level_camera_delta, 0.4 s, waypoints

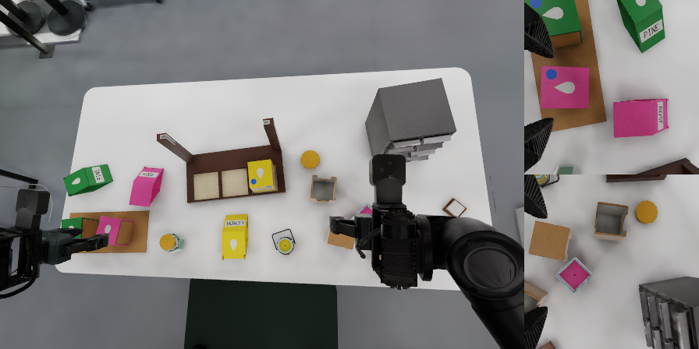R 116 693 69, 1 97 25, 100 0 -4, 95. L -544 744 48, 4 97 25, 99 0 -15, 71. Camera 861, -15 96 24, 99 15 0

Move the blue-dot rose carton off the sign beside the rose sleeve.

R500500500501499500500 L499507494500500500499
